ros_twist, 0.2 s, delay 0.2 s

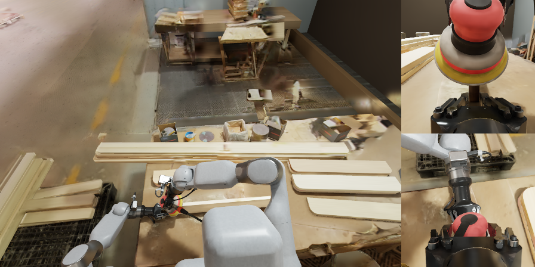R 429 219 141, 11 42 -90, 99 -14 5, 62. L 429 176 13, -1 -98 -21, -100 1 0, 19. Camera -99 48 1164, 70 -4 -71, -8 -100 -2

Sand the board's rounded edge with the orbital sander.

right_twist: {linear: {x: -0.003, y: 0.000, z: 0.000}, angular: {x: -0.02, y: -0.01, z: -0.03}}
right_gripper: {position: 0.022}
left_twist: {linear: {x: 0.000, y: 0.000, z: 0.000}, angular: {x: 0.00, y: 0.00, z: 0.00}}
left_gripper: {position: 0.000}
